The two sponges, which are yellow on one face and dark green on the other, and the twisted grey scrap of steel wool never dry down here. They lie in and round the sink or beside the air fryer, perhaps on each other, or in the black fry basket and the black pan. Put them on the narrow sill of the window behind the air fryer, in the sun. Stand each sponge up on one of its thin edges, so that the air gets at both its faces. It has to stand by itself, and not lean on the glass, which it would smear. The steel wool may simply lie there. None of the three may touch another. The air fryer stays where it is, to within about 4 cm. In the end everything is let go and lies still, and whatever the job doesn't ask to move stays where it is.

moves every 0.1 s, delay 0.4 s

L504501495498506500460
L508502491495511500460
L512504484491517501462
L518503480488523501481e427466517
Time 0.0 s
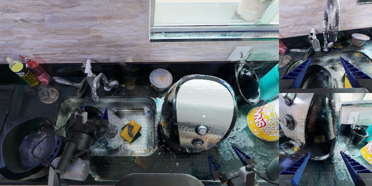C563 R576685281472525593596499529103e594626160 L444688330514527595599504484104e428682199

L521504477484525503493e429459529
L524507475481525505500
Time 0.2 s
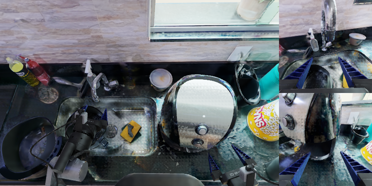C563 R576685281472525593596499529103e594626160 L446689328522530593597502476072e421680200

L527509476478520507500
L529511477476515509500
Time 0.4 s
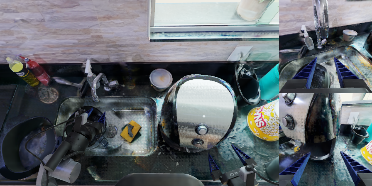C563 R576685281472525593596499529103e594626160 L451690323538538584591498459054e407673203

L533513481474505510500
L533517486473495513500
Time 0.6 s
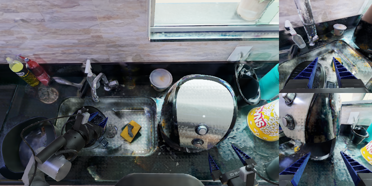C563 R576685281472525593596499529103e594626160 L456691317552551569582493443054e396666211

L534521491475486514500
L531526496477479514500
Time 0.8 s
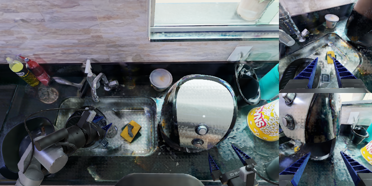C563 R576685281472525593596499529103e594626160 L462694311555566552576487436054e392661224

L529535497480475512500
L526541500484471512500e550502536
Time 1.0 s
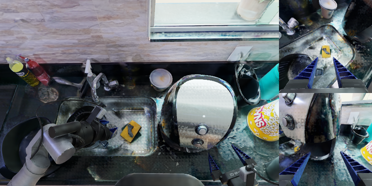C563 R576685281472525593596499529103e594626160 L468699308546580538581481444054e396661238

L518543500491474512500e539500524
L510539503499478513500
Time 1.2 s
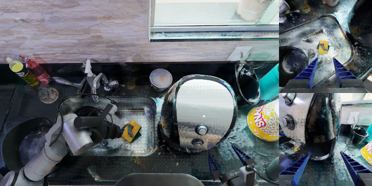C563 R576685281472525593596499529103e594626160 L475704307531590529591481462054e406663251

L504529501501484510500
L502518501502490507500
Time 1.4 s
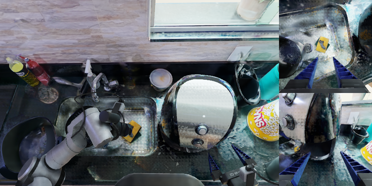C563 R576685281472525593596499529103e594626160 L481713307518596523598485487054e416664259

L499508502502495504500e504495507
L501502499e498493507
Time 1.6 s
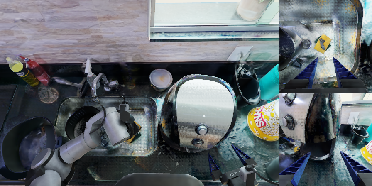C563 R576685281472525593596499529103e594626160 L483721308505597524600494504054e424665262

L499499502
hold
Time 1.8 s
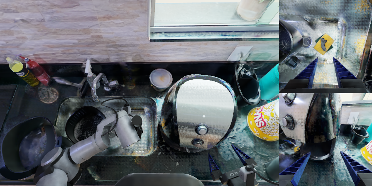C563 R576685281472525593596499529103e594626160 L483725308498597526599499512054e428665263

hold
hold
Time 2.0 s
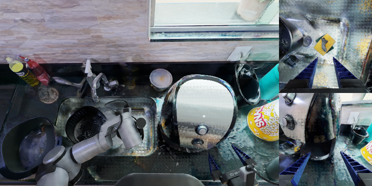C563 R576685281472525593596499529103e594626160 L483725308496596526599500513054e428665264

L499512504
L498525508500499500500
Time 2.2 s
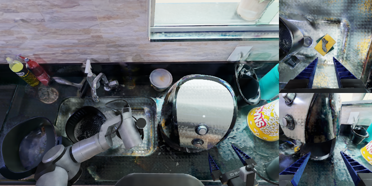C563 R576685281472525593596499529103e594626160 L483725308496596526599500513054e428664264

L495537510
L496543511499498500500
L495536508
L496526504
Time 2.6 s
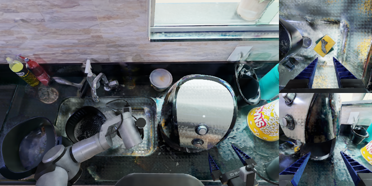C563 R576685281472525593596499529103e594626160 L483730310497596527599500513054e429665264

L499516503
L499511501
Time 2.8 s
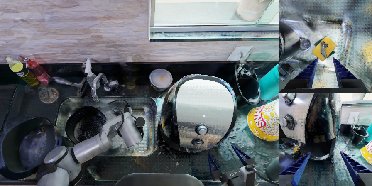C563 R576685281472525593596499529103e594626160 L483738313497596527599499514054e430666263

L500507500500500500487
L500506500500500500487
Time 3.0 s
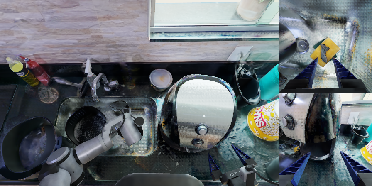C563 R576685281472525593596499529103e594626160 L482744315497596526599499515054e431667262

L500504499500500500460
L499502499500500501460
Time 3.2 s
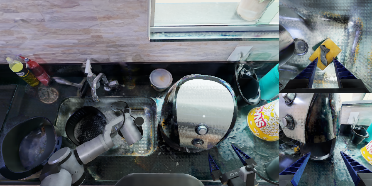C563 R576685281472525593596499529103e594626160 L482746315497596526599500515054e432668262

L500501499499500500472
L500500499499500500477
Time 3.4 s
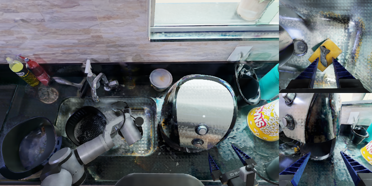C563 R576685281472525593596499529103e594626160 L482747315497596526599499515042e432668262

L501487496500500500477
L501475493500500500477
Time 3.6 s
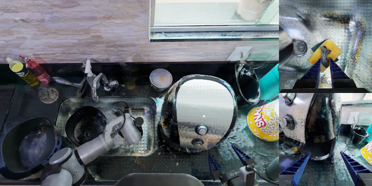C563 R576685281472525593596499529103e594626160 L482747315496596526599500515025e432668262

L503461491
L503452489
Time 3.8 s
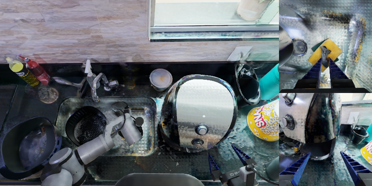C563 R576685281472525593596499529103e594626160 L482747315496597526599500515025e432668262

L504459492
L503470494
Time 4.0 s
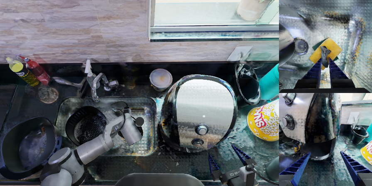C563 R576685281472525593596499529103e594626160 L482743313496597525599500515025e431667262

L501485497e495490508
L501495500e496491507
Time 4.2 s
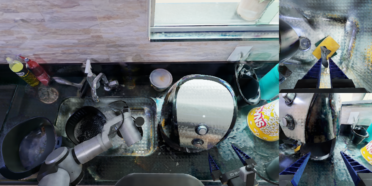C563 R576685281472525593596499529103e594626160 L482733311496597525599500515025e429666263

hold
hold
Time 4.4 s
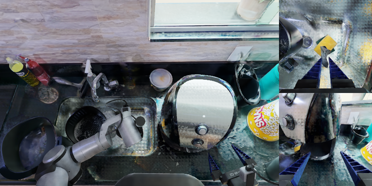C563 R576685281472525593596499529103e594626160 L482727309496597525599500515025e428664265

hold
hold
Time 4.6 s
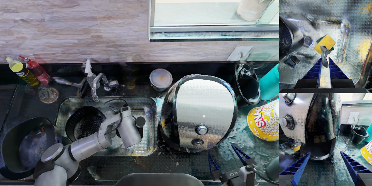C563 R576685281472525593596499529103e594626160 L482725309496597526599500515025e427663266

L501490499502505500490
L502480497504510500490
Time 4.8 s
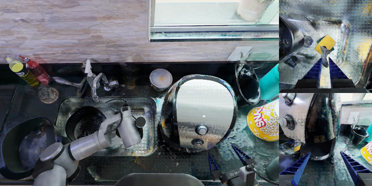C563 R576685281472525593596499529103e594626160 L483725309496597526599500515025e427662266

L506468498506519499490
L510460500508525497490e477473512
L516454510510528495490e476466515
L519452517511532495490
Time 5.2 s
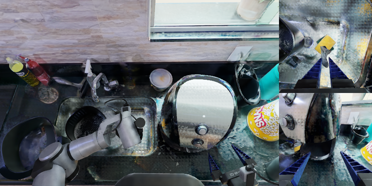C563 R576685281472525593596499529103e594626160 L483721309498596529600499508025e425661267

L522453525512530496490
L522454531512527497490
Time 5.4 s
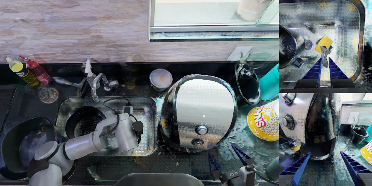C563 R576685281472525593596499529103e594626160 L485713308506594533599497490025e421656269

L523455536513525499490
L522454541514523500490
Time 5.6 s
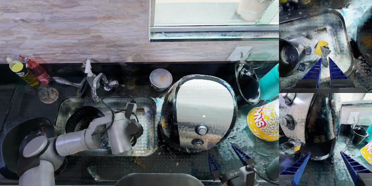C563 R576685281472525593596499529103e594626160 L489704311518591537593496465025e416650271

L523454542515521503490
L521454544516518505490
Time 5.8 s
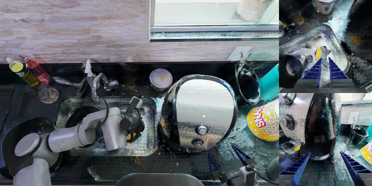C563 R576685281472525593596499529103e594626160 L494694317529587540583498445025e415644273

L522454543517517507490
L520455544518515508490
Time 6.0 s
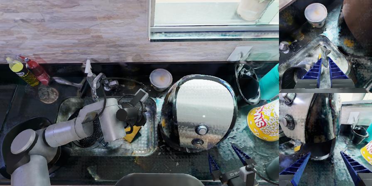C563 R576685281472525593596499529103e594626160 L499685325536583542571504430025e416639276

L519455545518513511490e529477512
L517456545518511513490e532477511
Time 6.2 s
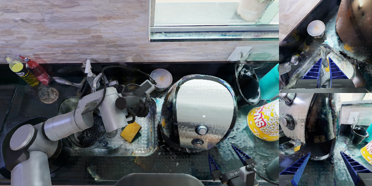C563 R576685281472525593596499529103e594626160 L504675334540579547560516422025e420634279

L517455544518510514490
L515456544519509515490
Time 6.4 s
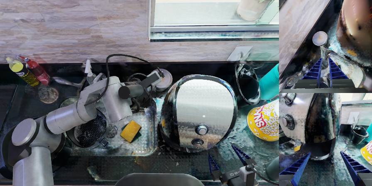C563 R576685281472525593596499529103e594626160 L508666343541575552549531418025e425628282

L514457545520508516490
L512459545519507518490
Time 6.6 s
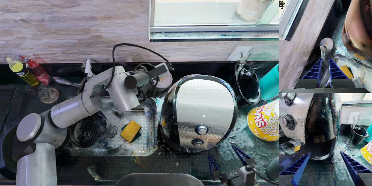C563 R576685281472525593596499529103e594626160 L512657352539571559537546419025e431623284

L511463547519506518490
L509465549519505517490
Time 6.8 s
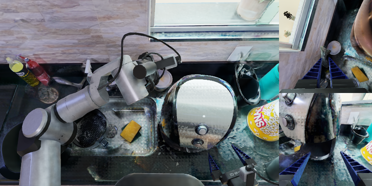C563 R576685281472525593596499529103e594626160 L515647362536566566525561425025e438618286

L504485544514502509490
L502499539510499500490
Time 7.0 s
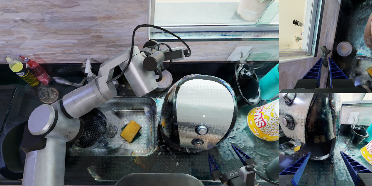C563 R576685281472525593596499529103e594626160 L518639371531561573511574433025e446612286

L498514526505499498490
L497519514
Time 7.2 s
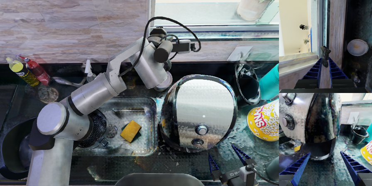C563 R576685281472525593596499529103e594626160 L521631381528554580497583445025e454609285

L497519508
L499515505
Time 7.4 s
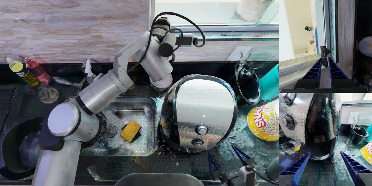C563 R576685281472525593596499529103e594626160 L522630390528547584497588452024e459609284

L499511504
L499509503
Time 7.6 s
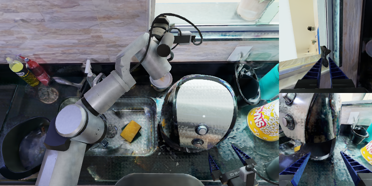C563 R576685281472525593596499529103e594626160 L521633393529545585499588453024e461611284

L499505501500499499514
L499503500500499499511
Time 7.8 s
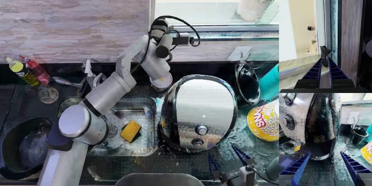C563 R576685281472525593596499529103e594626160 L521636394529545585499588453024e462612283

L499502500499500501508
L498502501
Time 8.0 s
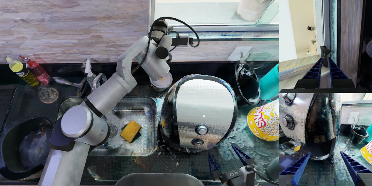C563 R576685281472525593596499529103e594626160 L521637394529545585499588453024e463613283

hold
hold
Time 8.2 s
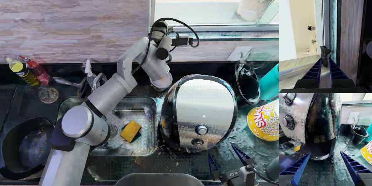C563 R576685281472525593596499529103e594626160 L522637394529545585500589453034e463613283

hold
hold
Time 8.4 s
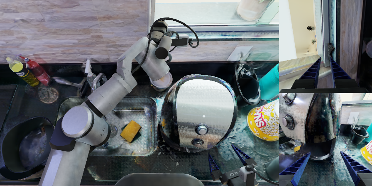C563 R576685281472525593596499529103e594626160 L521638395528546585499588453034e463613283

hold
hold
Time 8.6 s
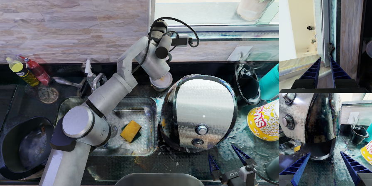C563 R576685281472525593596499529103e594626160 L521638395528546584499588453034e464613283

hold
hold
L497496492
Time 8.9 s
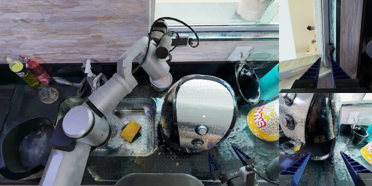C563 R576685281472525593596499529103e594626160 L521638395528546584499588453034e464613283

L495492483
L491490472499500499540
